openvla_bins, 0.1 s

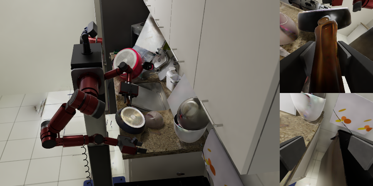R 13 331 1600, 91 25 34, 27 28 -92, 77. L -92 66 2012, -3 89 -46, -93 -20 -32, 33. Camera 1459, 0 -83 -56

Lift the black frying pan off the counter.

128 128 128 128 128 128 253 129 124 125 122 128 128 0
